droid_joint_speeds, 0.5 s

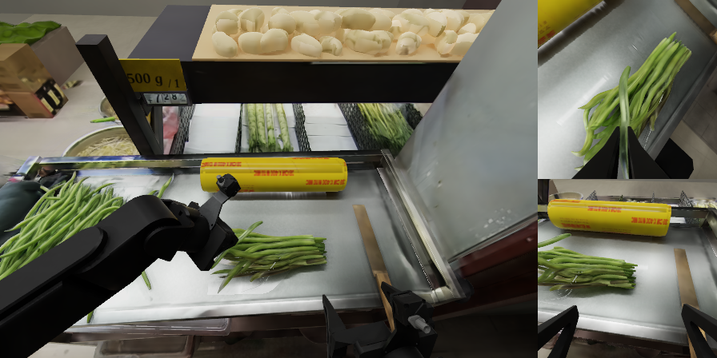R joints -4 21 -17 -113 -31 15 61, 438 -329 128, 87 14 -48, 16 -99 0, 99. L joints 61 -3 -63 66 64 8 -65, 546 -124 108, 23 -51 -83, -73 -66 20, 7. Camera 367 -176 523, 61 -5 -79, -4 -100 3

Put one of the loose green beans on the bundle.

[0.00, 0.00, 0.00, 0.00, 0.00, 0.00, 0.00, 0.00, 0.07, 0.23, -0.01, -0.35, 0.04, -0.20, 0.08, 0.98]
